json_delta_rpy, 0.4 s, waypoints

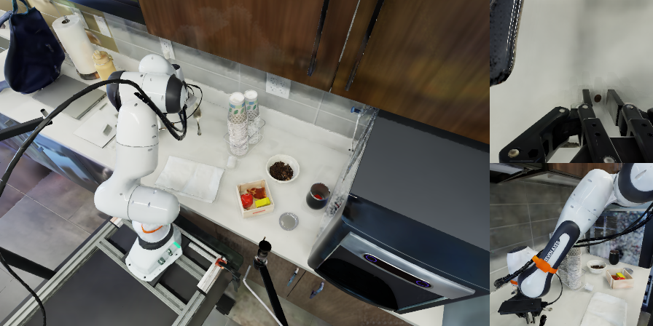R 522 339 20, -1 1 -100, 66 75 0, 24. Camera -139 -475 1106, 47 31 -82, 56 -83 0

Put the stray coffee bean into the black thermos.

{"arm": {"position": {"x": 2.1, "y": -0.9, "z": -7.3}, "rotation": {"roll": -0.5, "pitch": -0.4, "yaw": -0.1}, "grip": 0.28}}
